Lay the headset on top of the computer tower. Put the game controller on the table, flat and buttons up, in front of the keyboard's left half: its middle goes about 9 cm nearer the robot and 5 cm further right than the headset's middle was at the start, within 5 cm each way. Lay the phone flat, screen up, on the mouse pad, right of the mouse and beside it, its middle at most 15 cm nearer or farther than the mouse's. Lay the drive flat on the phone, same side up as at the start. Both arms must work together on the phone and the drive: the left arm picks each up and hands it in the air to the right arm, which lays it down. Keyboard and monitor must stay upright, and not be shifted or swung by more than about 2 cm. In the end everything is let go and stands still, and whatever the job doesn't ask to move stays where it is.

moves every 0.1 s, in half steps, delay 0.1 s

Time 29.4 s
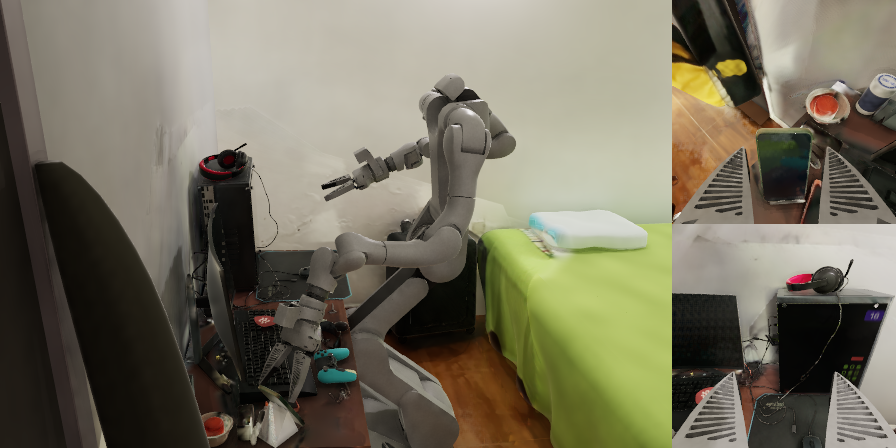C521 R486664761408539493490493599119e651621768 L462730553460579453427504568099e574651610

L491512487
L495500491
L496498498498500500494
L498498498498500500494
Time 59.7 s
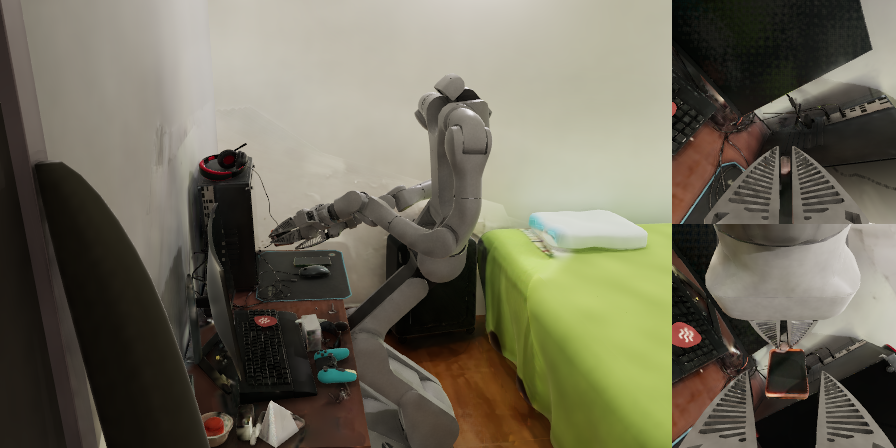C521 R458692728404522482471417547089e617652781 L443690717415546525470419550013e573659630

R480502502
R484502500
R486502500
R486502499
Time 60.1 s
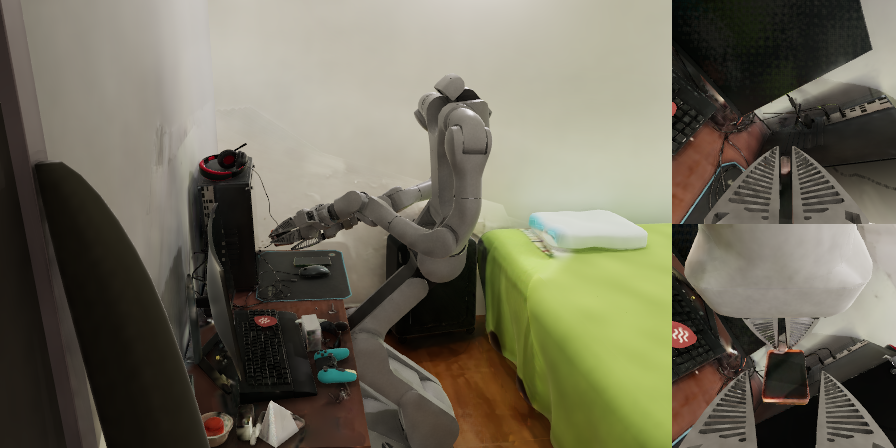C521 R455692728404522482472417547089e614654780 L443690717415546525470419550013e573659630

R486502499
R486504499
R490504499
R494502497498500500495
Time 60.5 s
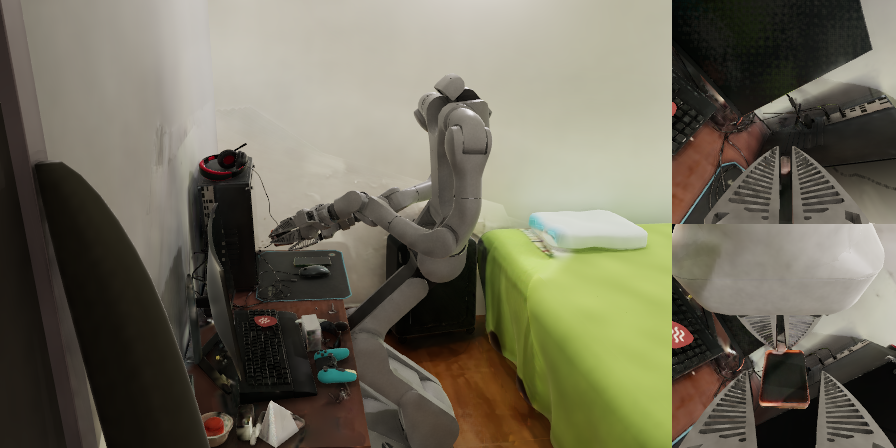C521 R453693728404522482472416547089e613655780 L443690717415546525470419550013e573659630

R498500498498500500495
R498500500500500500490
R498498500500500500490
R498498500500500500490
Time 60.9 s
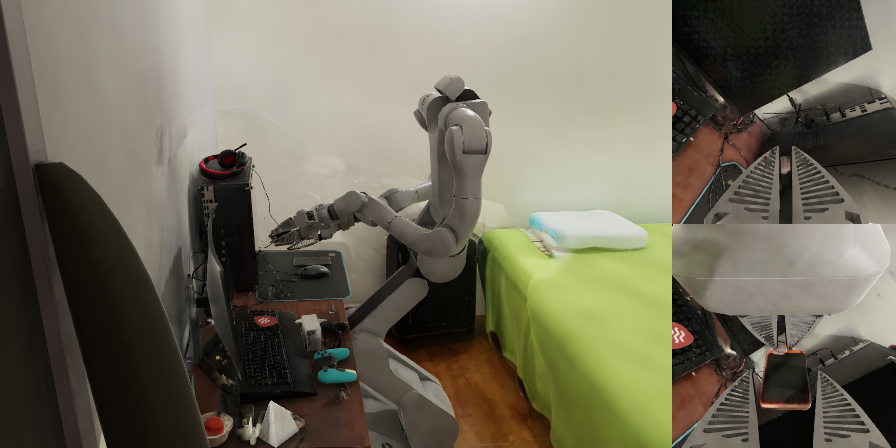C521 R452693727404522482472417547077e612655780 L443690717415546525470419550013e573659630

R500500500500500500490
R500500500500500500490
R500500500500500500490
R500500500500500500490
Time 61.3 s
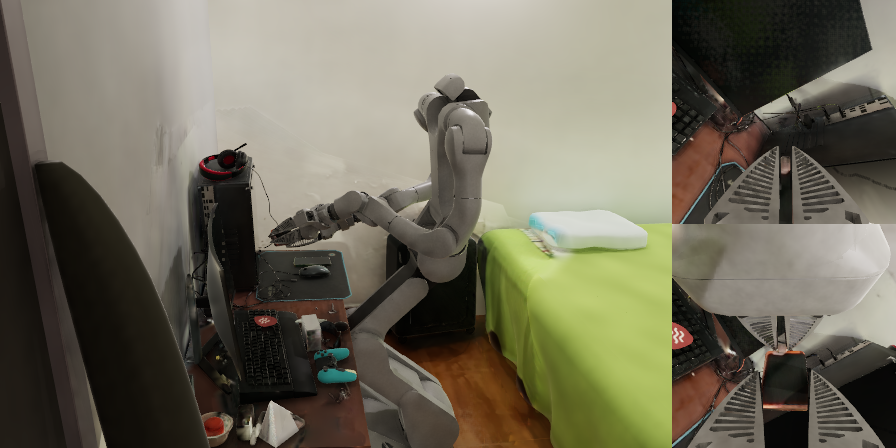C521 R452693727404522482472417548062e612655780 L443690717415546525470419550013e573659630

R500500500500500500495
R500500500500500500495
R500500500500500500495
R500500500500500500505
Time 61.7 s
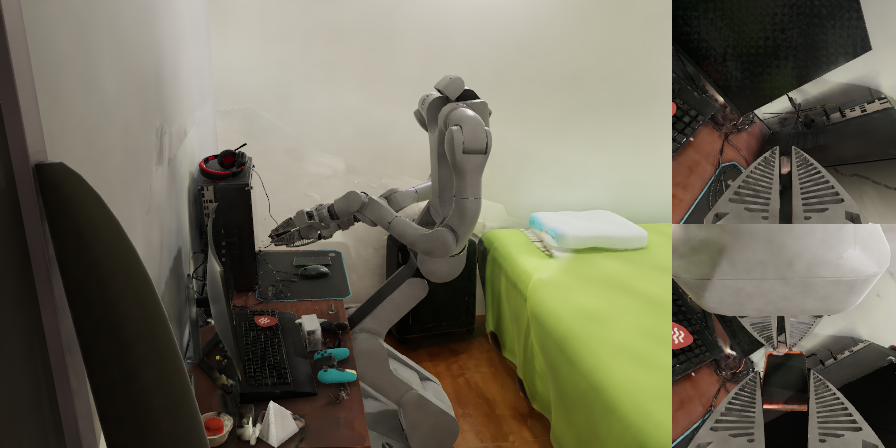C521 R452693727404522482472417548061e612655780 L443690717415546525470419550013e573659630

hold
hold
L500502500500500500528
L500502500500500500528
L500500500500500500522
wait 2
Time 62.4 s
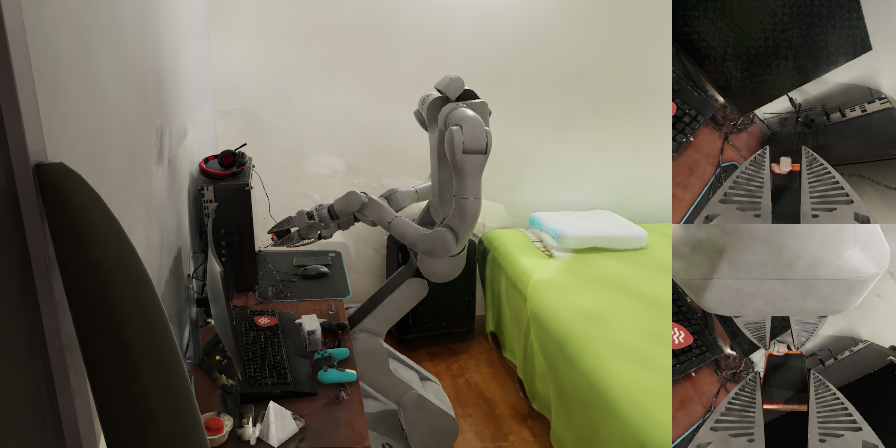C521 R452693727404522482472417548061e612655780 L443690717415546525470419550039e573659630

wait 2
L521488492
L539478488
L533484490
L529488491
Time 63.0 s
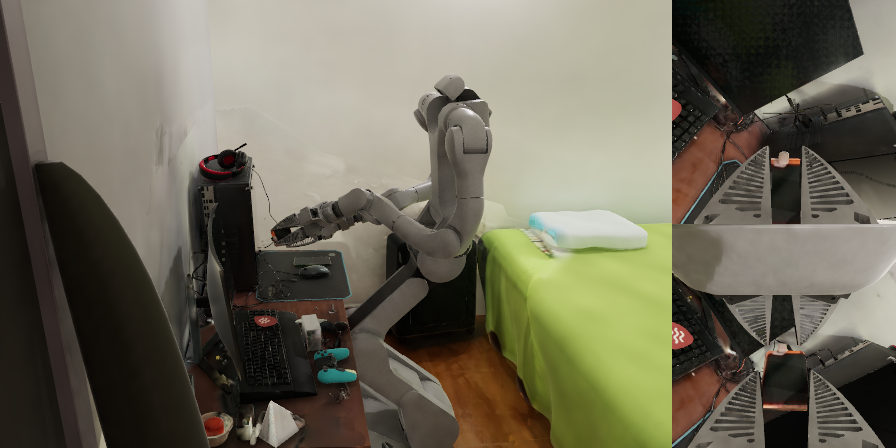C521 R452693727404522482472417548061e612655780 L447687716415546525470418550039e576659628

L527486489
L527488489
L523492492e530506501
L519494494500500500531e529506507
